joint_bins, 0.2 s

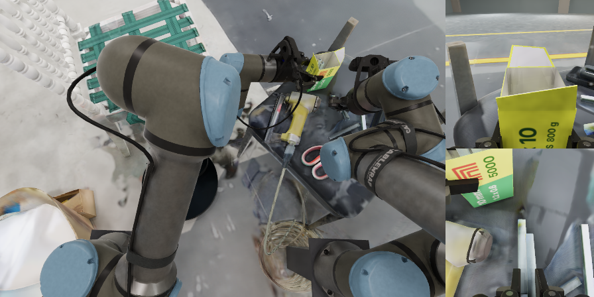R joints -69 -86 -141 -27 81 22, 445 -327 86, 33 -6 -94, -6 -100 5, 17. L joints -110 -143 -96 26 41 27, 580 -263 76, 24 -91 -34, -97 -26 0, 54. Camera 76 3 759, 33 3 -95, 4 -100 -2

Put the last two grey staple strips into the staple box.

122 128 140 106 137 115 1 128 128 128 128 128 128 41
